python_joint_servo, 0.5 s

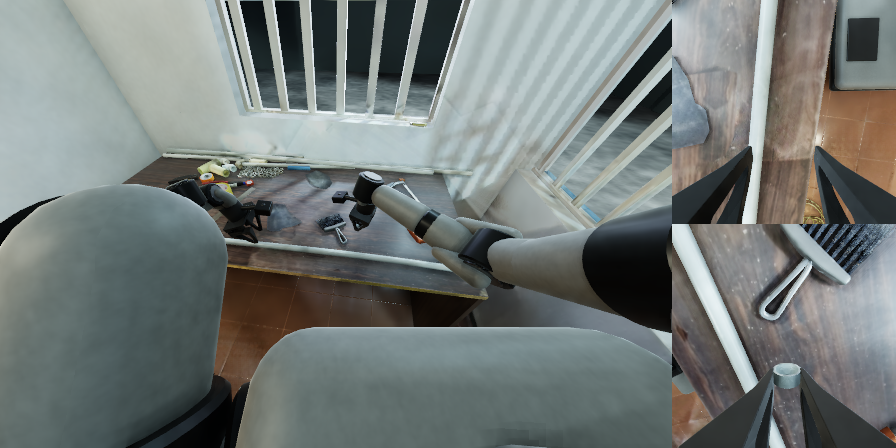R joints -33 6 -43 -82 -39 70 -73, 568 -19 92, 7 15 -99, 90 -44 0, 20. L joints -28 63 -30 -92 -3 2 -73, 508 310 117, 1 -34 -94, -100 2 -1, 50. Torso joints 616. Base. Camera 63 58 622, 70 0 -72, 0 -100 0
right.servo_j([-0.578, 0.110, -0.748, -1.433, -0.682, 1.219, -1.273])
right.gripper.move(0.020)
left.servo_j([-0.491, 1.096, -0.531, -1.611, -0.056, 0.039, -1.270])
left.gripper.move(0.050)
torso.move(0.616)
base.move(0.000, 0.000, 0.000)

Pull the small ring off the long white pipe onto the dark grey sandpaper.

right.gripper.move(0.000)
base.move(0.021, 0.012, 0.048)
